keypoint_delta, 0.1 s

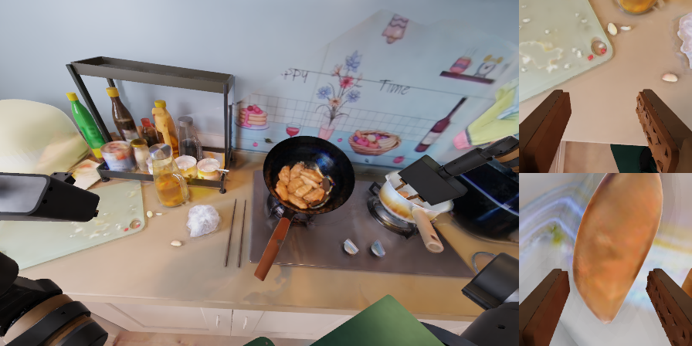R 585 419 448, -7 95 30, 56 28 -78, 39. L -302 310 203, -2 88 47, 100 0 5, 32. Base. Head -24 42. Camera 513, 8 65 76, 99 -12 0

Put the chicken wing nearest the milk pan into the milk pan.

R501494498502502497497500504 L500500500496500500505500500
